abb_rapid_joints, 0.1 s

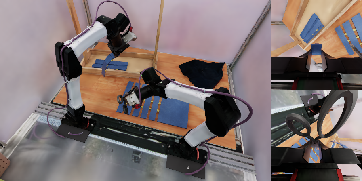R joints 56 79 52 -19 -47 -89, 120 53 157, -35 80 -48, 43 59 68, 26. L joints -24 103 111 -72 -14 21, 375 199 237, 48 5 -88, -57 -74 -36, 36. Camera -325 -133 810, 61 18 -77, 28 -96 0
T_ROB_R: MoveAbsJ [56.5,79.0,51.7,-18.7,-46.8,-89.0], vmax, fine, tool0;
T_ROB_R: g_MoveTo 25.6;
T_ROB_L: MoveAbsJ [-23.8,102.7,111.0,-72.1,-14.0,21.2], vmax, fine, tool0;
T_ROB_L: g_MoveTo 35.5;

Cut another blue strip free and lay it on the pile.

T_ROB_R: MoveAbsJ [60.5,75.3,48.1,-13.9,-40.9,-85.4], vmax, fine, tool0;
T_ROB_R: g_MoveTo 0.0;
T_ROB_L: MoveAbsJ [-23.3,109.1,123.9,-83.9,-24.4,40.7], vmax, fine, tool0;
T_ROB_L: g_MoveTo 19.5;
